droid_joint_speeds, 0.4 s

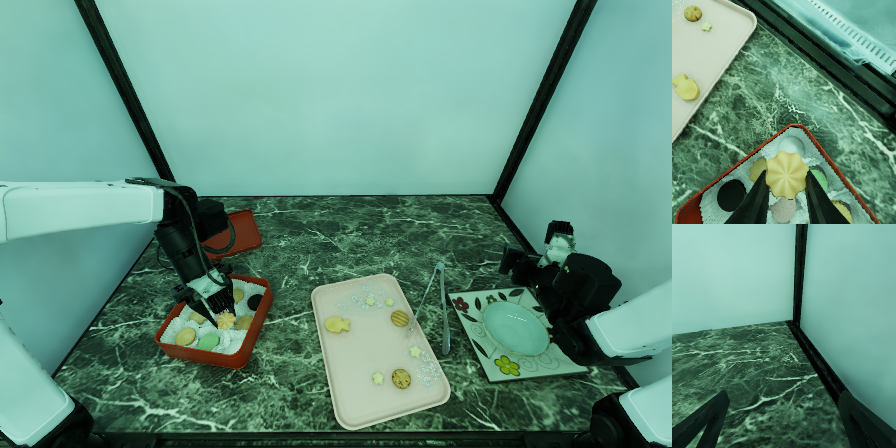R joints 4 89 9 72 15 3, 352 -434 123, 96 -24 -15, -24 -97 -2, 94. L joints -24 100 71 -76 31 116, 199 219 107, -41 -38 -83, -70 71 1, 32. Camera -87 1 580, 76 1 -65, 0 -100 -1

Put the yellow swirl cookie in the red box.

[0.00, 0.00, 0.00, 0.00, 0.00, 0.00, 0.00, 0.00, 0.10, -0.22, 0.35, -0.03, -0.01, 0.77]
